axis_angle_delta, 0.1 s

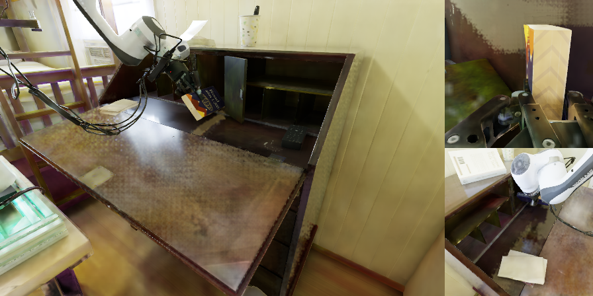R 634 -142 65, 7 -67 -74, -7 74 -67, 28. Camera -6 -693 294, 73 50 -47, 56 -83 0

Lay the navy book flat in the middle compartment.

position: -0.2 0.1 0.0; rotation: 0.49 0.83 -0.25 0.3; gripper: 0.0
